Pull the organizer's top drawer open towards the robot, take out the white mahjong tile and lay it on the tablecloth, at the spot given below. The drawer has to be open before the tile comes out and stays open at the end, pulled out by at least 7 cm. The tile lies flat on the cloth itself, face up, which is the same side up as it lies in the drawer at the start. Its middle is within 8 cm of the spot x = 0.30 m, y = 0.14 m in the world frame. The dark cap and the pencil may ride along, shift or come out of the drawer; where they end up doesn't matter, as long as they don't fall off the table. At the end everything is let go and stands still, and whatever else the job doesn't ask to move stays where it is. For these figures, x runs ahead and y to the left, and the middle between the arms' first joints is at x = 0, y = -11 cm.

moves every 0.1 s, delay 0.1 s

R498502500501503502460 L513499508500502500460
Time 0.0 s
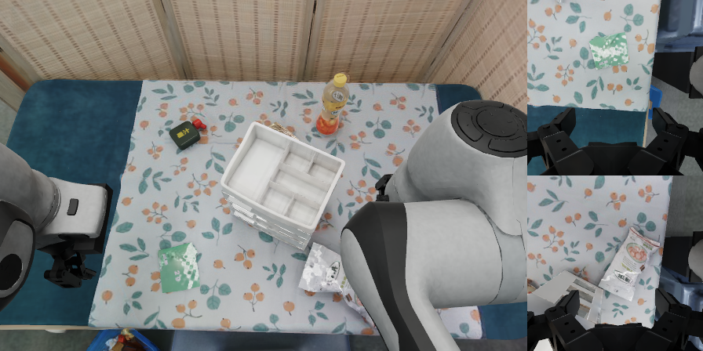C567 R551648285503600497507497400085e556561169 L427649279499600497503497400085e431561164

R496504499501505505460 L526499515500504500460
R494506499502508507460 L538499522500505500460
R495507498502507507460 L534501520500504499460
R494509497503508507460 L536503524500504499460
R493510496503509508460 L537503526500504499460
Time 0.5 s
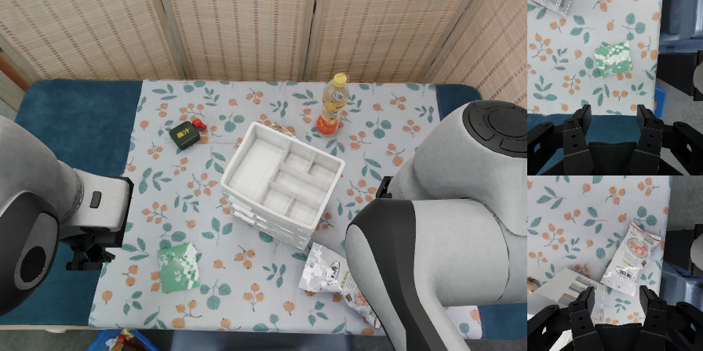C567 R550649285498600498503498400047e556561169 L435647283498600498498498400047e431560167

R492511495503511509460 L542503529500504499460
R494509495503509507469 L534503524499502499468
R494509494503509507478 L536503525499503499478
R493509494504510508488 L538503526499503498488
R492510494504511509500 L544503529499504498500
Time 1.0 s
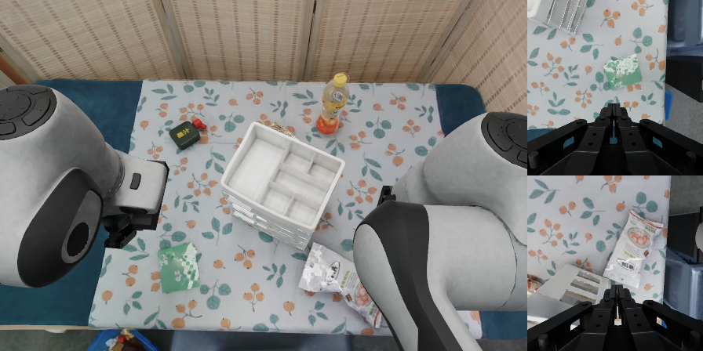C567 R548651285490600500495499400001e557562168 L446647290498600498491498400002e431557175

R494509494503509507500 L535503524
R494509494503509507500 L537503525499503499500
R493509495503510507499 L539503527500503499499
R492510495504511509499 L544503529500503499499
R494508495503509507499 L536503524
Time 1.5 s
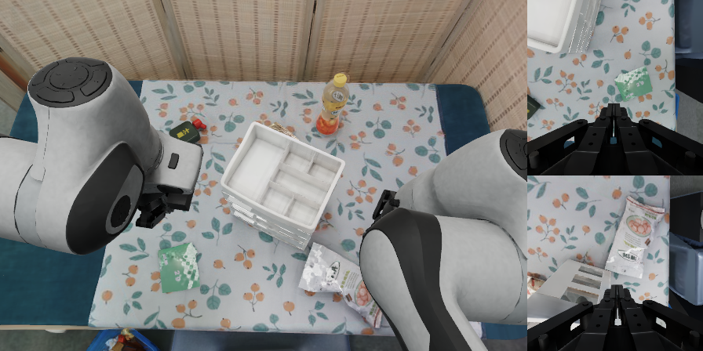C567 R546653284483598503486501401001e558563165 L458646298499600499485499401001e432555185

R495509495503509507499 L538504524499503498499
R494508495503510508499 L540504526499503498499
R493509496504511509499 L544503529500504498499
R495508495503509507499 L536504524
R495509496503509507499 L538504525500503499499
